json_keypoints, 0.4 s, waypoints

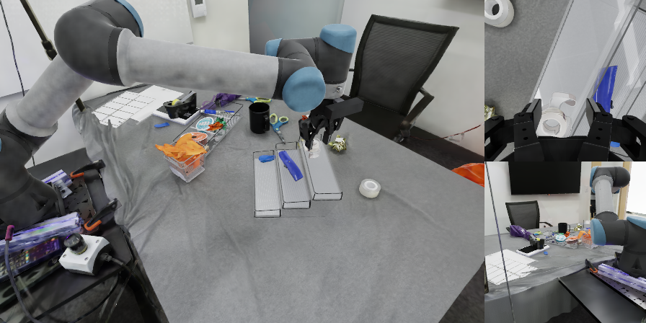R 761 -363 144, -1 1 -100, -98 22 1, 49. Camera 264 -727 611, 40 62 -67, 81 -58 -6
{"arm": {"points": [761.5, -363.3, 263.8, 794.2, -370.0, 143.5, 727.0, -355.2, 144.1]}}

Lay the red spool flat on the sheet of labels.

{"arm": {"points": [762.0, -363.8, 272.0, 796.0, -370.7, 152.0, 728.4, -356.4, 152.0]}}
